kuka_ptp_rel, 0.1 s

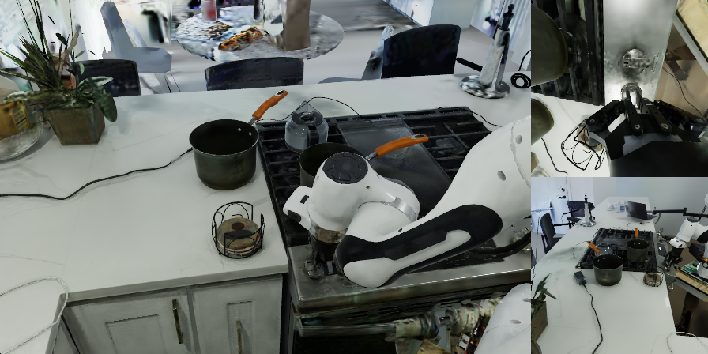R joints 0 -26 -12 -163 -28 150 -39, 393 -92 29, 20 -19 -96, -74 61 -27, 16. Camera 79 488 762, 49 -62 -61, -78 -62 0

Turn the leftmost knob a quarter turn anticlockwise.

GRIP(4.3)
